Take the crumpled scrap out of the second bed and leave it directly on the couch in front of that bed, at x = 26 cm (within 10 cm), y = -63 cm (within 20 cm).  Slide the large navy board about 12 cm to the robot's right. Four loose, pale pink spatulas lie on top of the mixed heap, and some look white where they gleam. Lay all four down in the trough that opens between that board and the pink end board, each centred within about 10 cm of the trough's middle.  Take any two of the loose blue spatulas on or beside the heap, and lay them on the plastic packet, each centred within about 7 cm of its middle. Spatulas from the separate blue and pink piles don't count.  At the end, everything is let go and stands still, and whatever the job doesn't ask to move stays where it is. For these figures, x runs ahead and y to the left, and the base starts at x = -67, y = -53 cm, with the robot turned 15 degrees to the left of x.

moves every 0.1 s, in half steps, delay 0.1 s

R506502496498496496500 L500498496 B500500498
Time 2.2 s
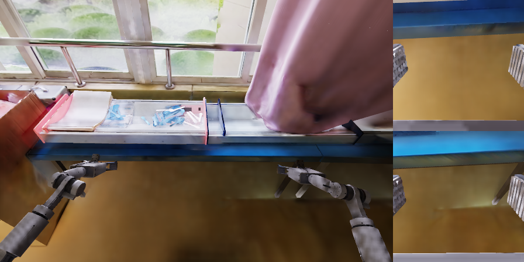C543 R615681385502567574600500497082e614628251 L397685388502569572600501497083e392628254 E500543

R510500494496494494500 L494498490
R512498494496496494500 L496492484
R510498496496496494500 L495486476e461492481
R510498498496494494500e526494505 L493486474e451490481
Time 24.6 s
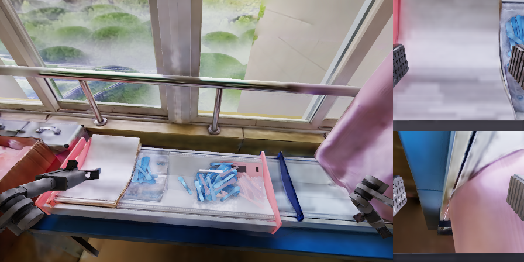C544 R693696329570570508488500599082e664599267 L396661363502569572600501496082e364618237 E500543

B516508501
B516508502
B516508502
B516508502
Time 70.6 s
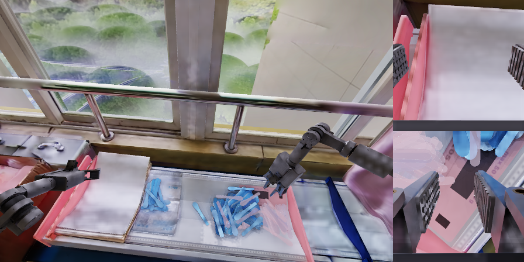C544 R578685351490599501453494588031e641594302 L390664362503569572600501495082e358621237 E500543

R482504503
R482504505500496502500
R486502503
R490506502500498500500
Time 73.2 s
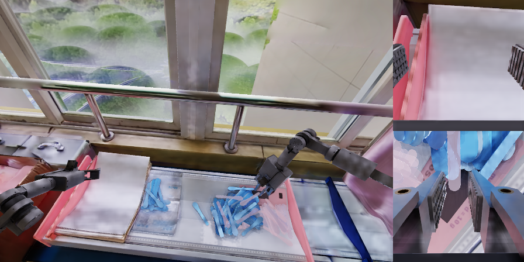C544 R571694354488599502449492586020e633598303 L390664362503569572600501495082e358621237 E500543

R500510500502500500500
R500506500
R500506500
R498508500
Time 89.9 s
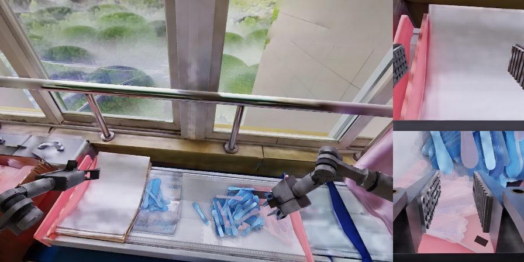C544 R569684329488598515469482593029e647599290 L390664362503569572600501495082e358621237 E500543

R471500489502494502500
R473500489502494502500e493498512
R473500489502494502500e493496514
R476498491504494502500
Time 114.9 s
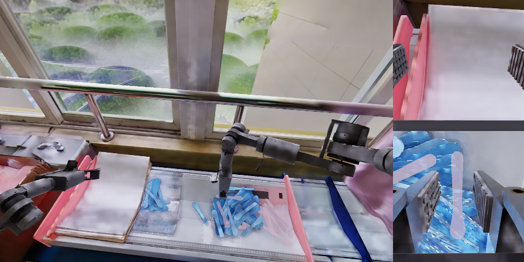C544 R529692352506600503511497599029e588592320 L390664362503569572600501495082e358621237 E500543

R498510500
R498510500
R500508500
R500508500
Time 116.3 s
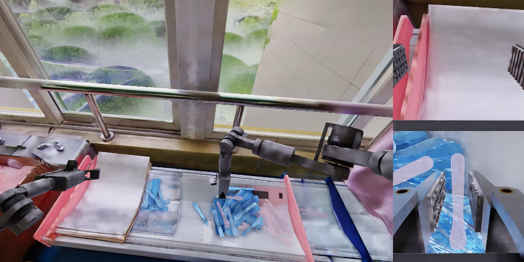C544 R529698352507600500511499599021e585594319 L390664362503569572600501495082e358621237 E500543

R500508500
R500508500
R500508500
R500508500
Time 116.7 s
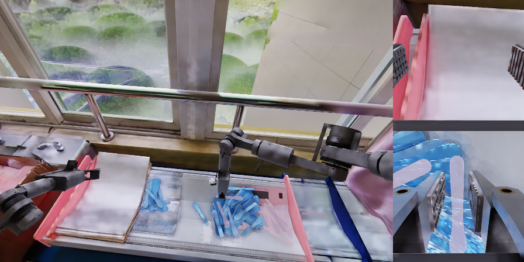C544 R528699352507600500512500599021e583594319 L390664362503569572600501495082e358621237 E500543

R500510500
R500510500
R500508500
hold
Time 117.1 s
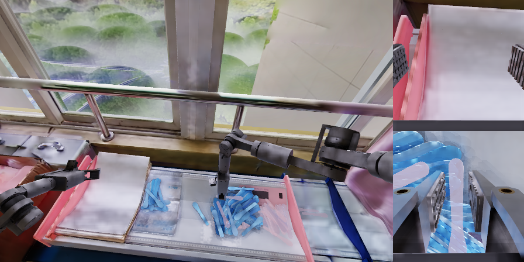C544 R528701352507600500512500599021e583594318 L390664362503569572600501495082e358621237 E500543

hold
hold
hold
R500500500498500500490
R500500500498500500490
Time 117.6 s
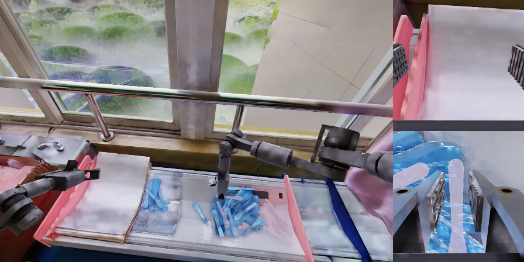C544 R529701352507600499512500599018e583594318 L390664362503569572600501495082e358621237 E500543

R500500500500500500493
hold
hold
hold
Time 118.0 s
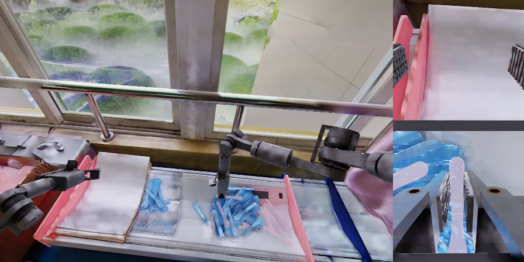C544 R529701352507600499512500599012e583594318 L390664362503569572600501495082e358621237 E500543

R500496500
R500490500
R500478500
R500470500
R500462502
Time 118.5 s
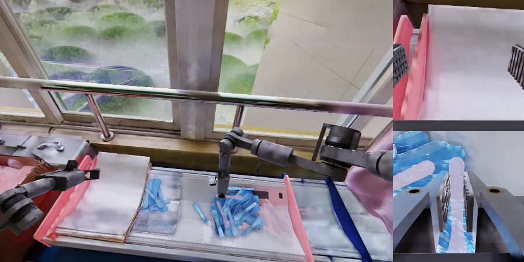C544 R528698351507600498512501599012e584594319 L390664362503569572600501495082e358621237 E500543

R500456502
R500476502
R500496502
hold
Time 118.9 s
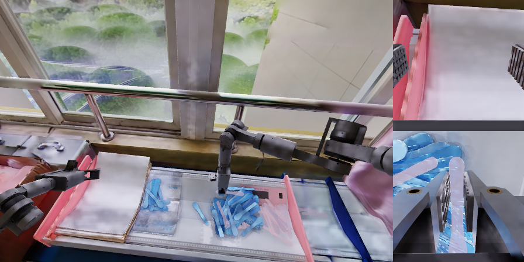C544 R528691352506600499511500599012e586591321 L390664362503569572600501495082e358621237 E500543

hold
R502498500
R506498500
R516494497
R524490497
R526490497
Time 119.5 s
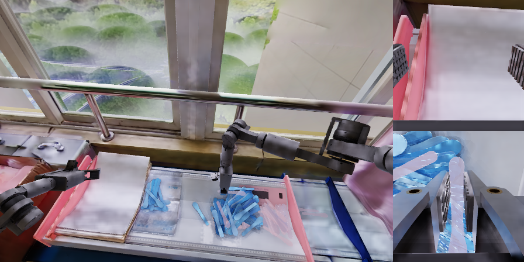C544 R530690352506600499512500599012e589591321 L390664362503569572600501495082e358621237 E500543

R526490497
R526490497
R526492497
R526492497
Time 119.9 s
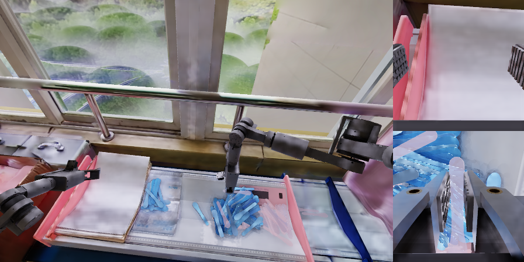C544 R536687351506600499512500599012e596590322 L390664362503569572600501495082e358621237 E500543

R528494497
R528494497
R528494497
R526496497
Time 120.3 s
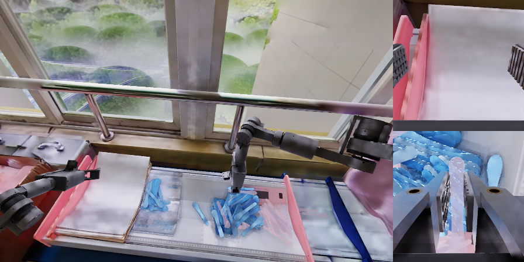C544 R542685350506600499512500599012e602590322 L390664362503569572600501495082e358621237 E500543

R528498497
R530498497
R530498497
R528498497
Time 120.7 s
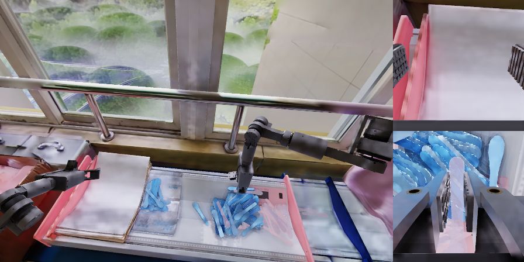C544 R548685350506600499512500599012e608589321 L390664362503569572600501495082e358621237 E500543

R526498497
R528500497
R530502497
R530502495e528508489
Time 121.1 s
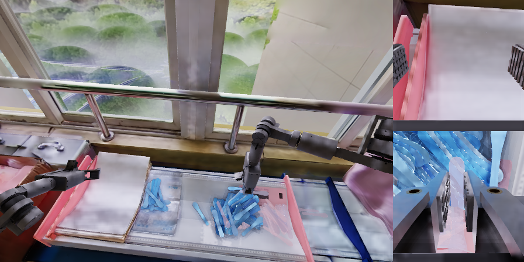C544 R553684349506600499512500599012e613589320 L390664362503569572600501495082e358621237 E500543

R528500495e527506487
R526500495
R528500497
R530502497502498500500
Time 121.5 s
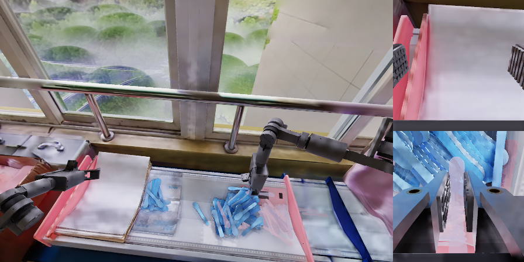C544 R560685347507600499512500599012e619589318 L390664362503569572600501495082e358621237 E500543

R528502497
R528500497
R528500497
R530502495
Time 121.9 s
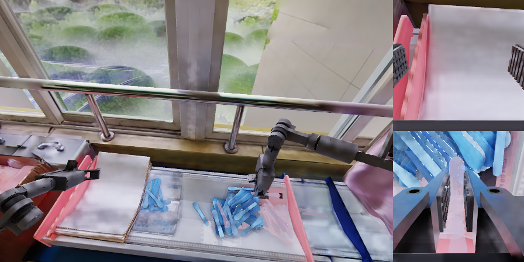C544 R565684347507600500511499599012e624588317 L390664362503569572600501495082e358621237 E500543

R530502495
R528500497
R528500497
R528500497
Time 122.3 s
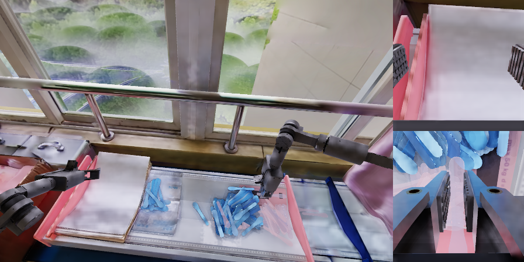C544 R571685346507600500511499599012e629587315 L390664362503569572600501495082e358621237 E500543

R530500495500500502500
R530502495
R530502497
R528500497
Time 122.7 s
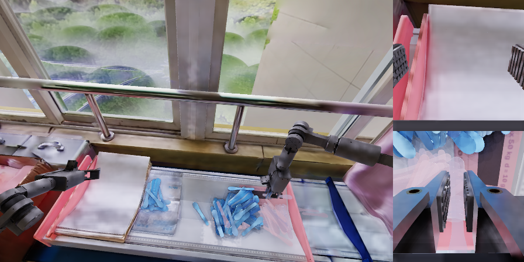C544 R577685345506600500511500599012e635585313 L390664362503569572600501495082e358621237 E500543

R528500495
R530500495
R530500497
R528500497
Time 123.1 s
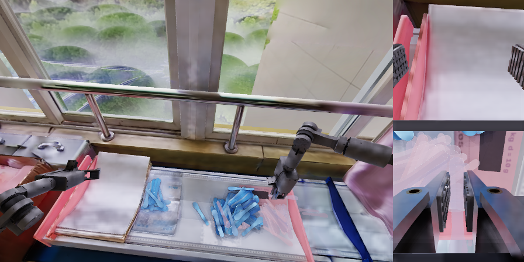C544 R583684344506600500511500599012e640584311 L390664362503569572600501495082e358621237 E500543

R528502497e521502483
R528502495e523502481
R528502493
R530500495
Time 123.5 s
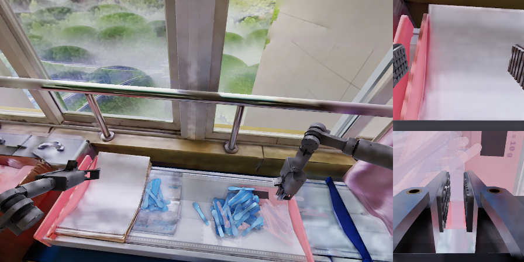C544 R588684343506600500511500599012e644583308 L390664362503569572600501495082e358621237 E500543

R530500497
R528500497500498502500
R528500495
R530500495
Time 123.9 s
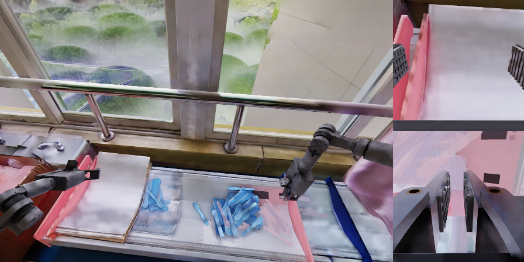C544 R594684343505600500510500599012e649580305 L390664362503569572600501495082e358621237 E500543

R530502497
R530502497
R528500495
R528500495
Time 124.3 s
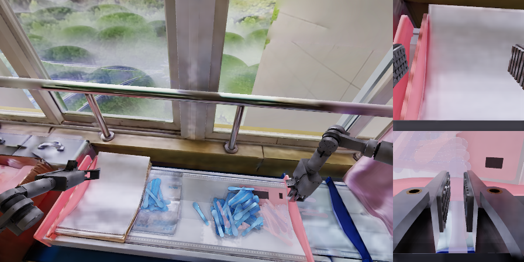C544 R600684342505600500510500599012e653578303 L390664362503569572600501495082e358621237 E500543

R530500495
R530500495
R528500495
R528502495
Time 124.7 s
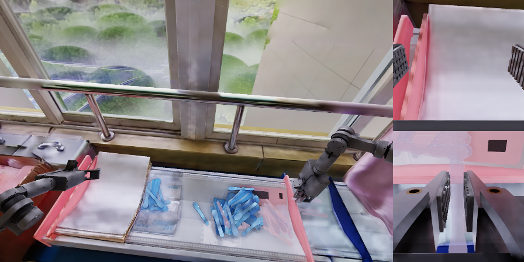C544 R606684341505600500510500599012e657576300 L390664362503569572600501495082e358621237 E500543

R530502497
R530502495
R528502495
R528502495
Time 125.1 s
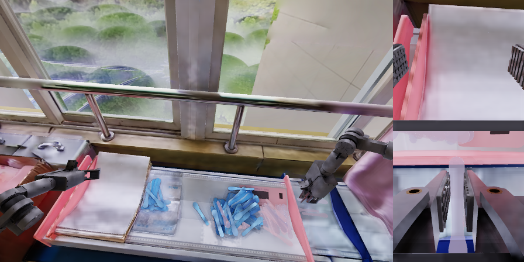C544 R612684340504600500510500599012e660573297 L390664362503569572600501495082e358621237 E500543

R528502497
R528506497
R528510495500498502500e513502479
R526512493e513502479
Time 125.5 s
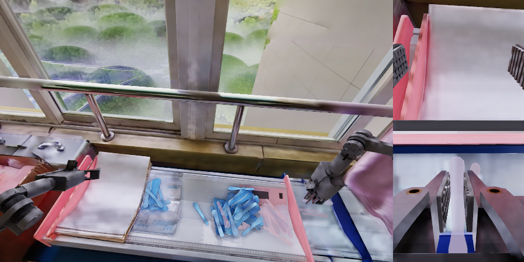C544 R617685339504600500509500600012e663571295 L390664362503569572600501495082e358621237 E500543

R528512493
R526510495
R520516497
R516522497
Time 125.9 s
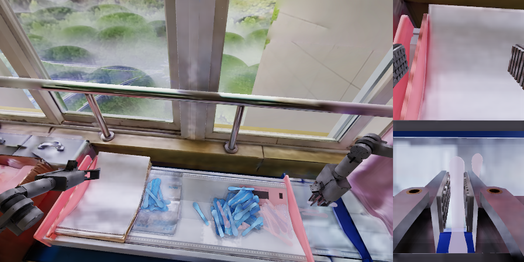C544 R623687338503600500509500600012e665571292 L390664362503569572600501495082e358621237 E500543

R516524497
R516524495
R516522495
R510524498
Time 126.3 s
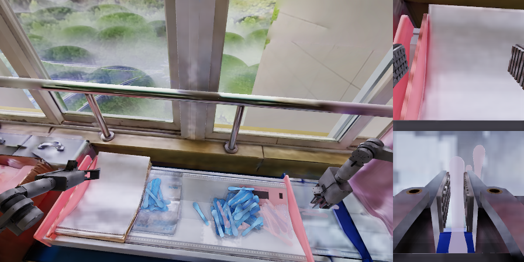C544 R626692338503600500509500600012e665573290 L390664362503569572600501495082e358621237 E500543

R506528498
R504528498
R506528498
R506526498
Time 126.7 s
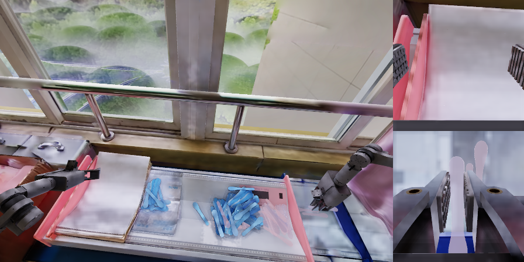C544 R628698338503600500509500600012e664576290 L390664362503569572600501495082e358621237 E500543

R506526498
R504528498
R502530498
R504528498
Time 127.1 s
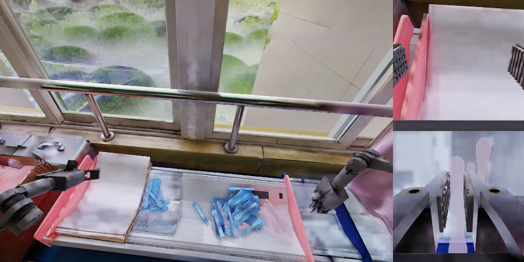C544 R629704338503600500509499600012e663580289 L390664362503569572600501495082e358621237 E500543

R504526498
R504528500
R504526500
R502524498
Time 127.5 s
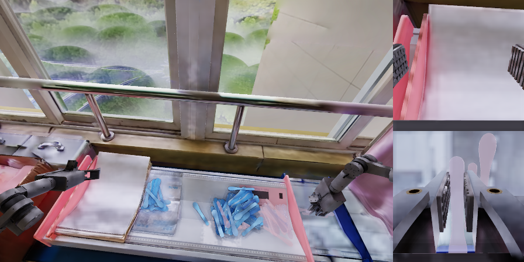C544 R630709338503600500509500600012e661584288 L390664362503569572600501495082e358621237 E500543

R502522498e492522490
R502520498
R502518498
R502514498
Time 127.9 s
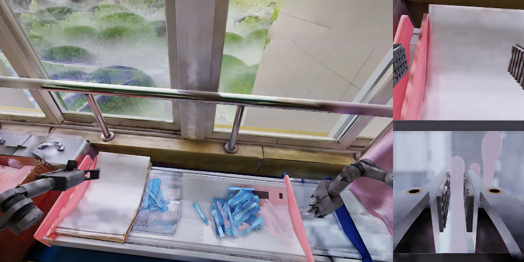C544 R631714338503600500509500600012e659587287 L390664362503569572600501495082e358621237 E500543

R502512498
R502514500
R502514500
R500512498
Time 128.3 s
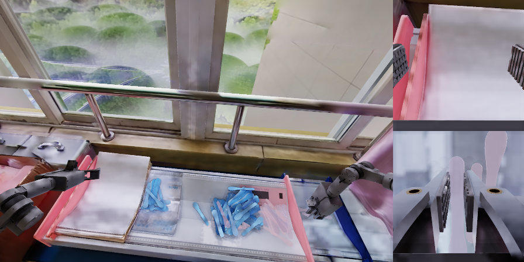C544 R631716337503600500509500600012e658589287 L390664362503569572600501495082e358621237 E500543

R500510498
R502510498
R502508500
R502508500
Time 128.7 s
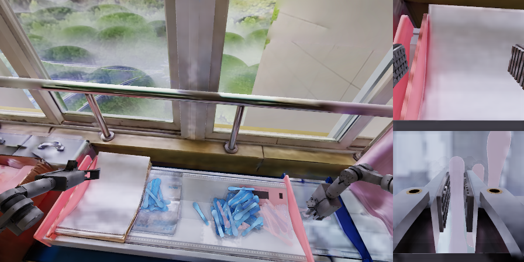C544 R632719337503600500509500600012e657591287 L390664362503569572600501495082e358621237 E500543

R502510500
R502510500
R500510498
R500510498
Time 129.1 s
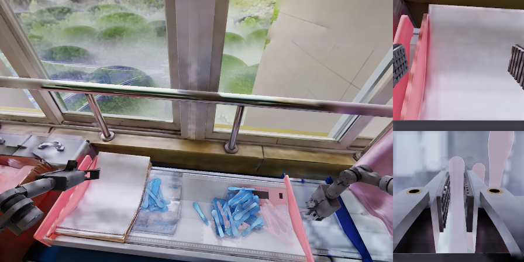C544 R632720337503600500509500600012e656592287 L390664362503569572600501495082e358621237 E500543

R502510500
R502508500
R500506500
hold
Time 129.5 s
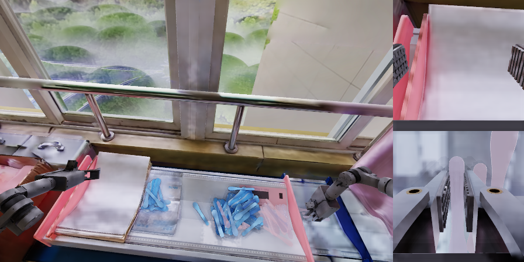C544 R632722337503600500509500600012e655593287 L390664362503569572600501495082e358621237 E500543

hold
hold
hold
R500500498500500500519
R500500500500500500519
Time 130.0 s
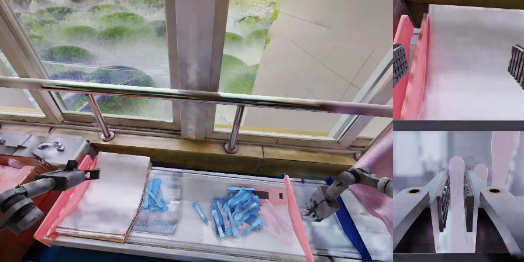C544 R632722337503600500509500600016e655593287 L390664362503569572600501495082e358621237 E500543

R500500500500500500513
hold
hold
hold
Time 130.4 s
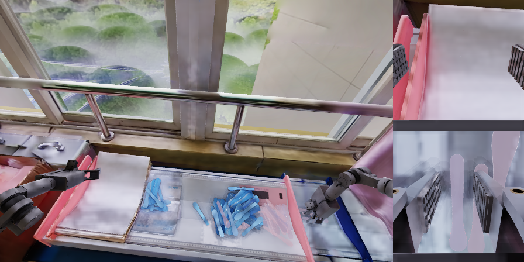C544 R632722337503600500509500600029e656591287 L390664362503569572600501495082e358621237 E500543

hold
R490468500
R478434503
R472412505
R464400506
R462396508
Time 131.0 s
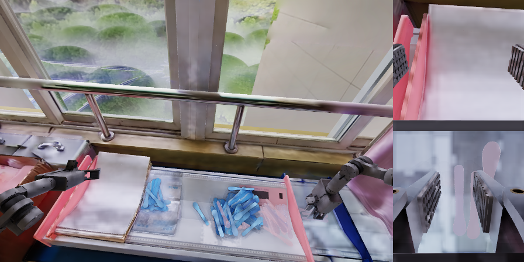C544 R625705337503600500510500600029e660584289 L390664362503569572600501495082e358621237 E500543

R462398508
R450418506502504498500
R440436505502510498500e489498519
R450466504502510500500e487514513
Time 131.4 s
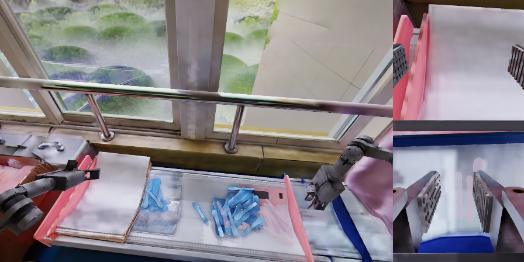C544 R615686337505600499514500599029e662576293 L390664362503569572600501495082e358621237 E500543

R464490502502510500500
R472494501500510500500
R472494501500510500500
R472496499502510498500
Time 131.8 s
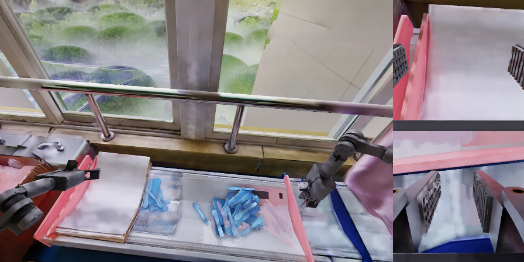C544 R610685338505600500521499598029e659579295 L390664362503569572600501495082e358621237 E500543

R470498499502508498500
R470500501500508500500
R470500501500510500500
R470500499500510500500
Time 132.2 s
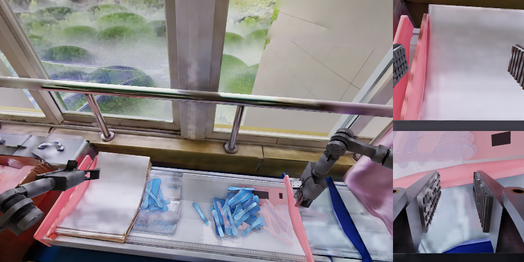C544 R603684338506600500530498595029e655582298 L390664362503569572600501495082e358621237 E500543

R472500499502508500500
R472502499502508498500
R470502499500508498500
R468500499500510500500
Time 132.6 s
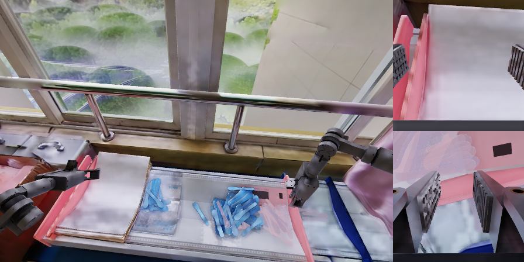C544 R597684338508600500536497593029e651586300 L390664362503569572600501495082e358621237 E500543

R470500499500510500500
R472500499500508500500
R470500501502508500500
R472502501502510500500
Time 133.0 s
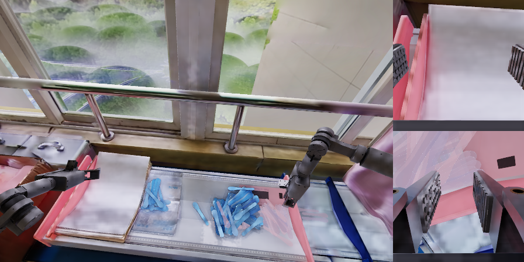C544 R592684338508600500542496591029e647588302 L390664362503569572600501495082e358621237 E500543

R470502499500510500500
R470500499500508498500
R470500499500508498500
R470500499500508500500
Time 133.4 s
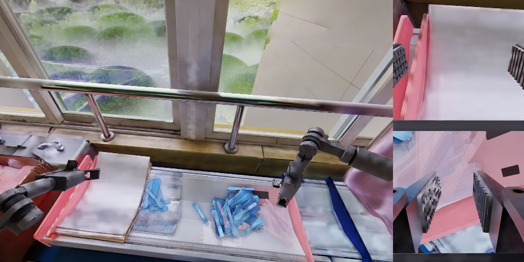C544 R586684338509600500549495587029e641592303 L390664362503569572600501495082e358621237 E500543

R472502499500510500500
R472502499500510500500
R470500499502508500500
R472500499502508498500
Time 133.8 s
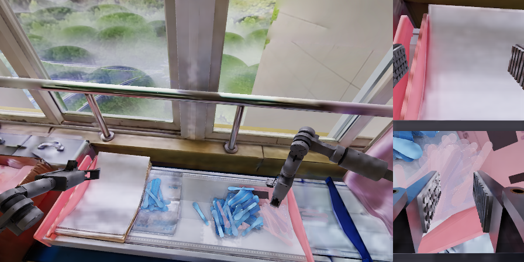C544 R580684338510600500555495583029e636594305 L390664362503569572600501495082e358621237 E500543

R470500499500508498500e468522501
R470500499500510500500e470522501
R470502499500510500500
R472502499500508500500
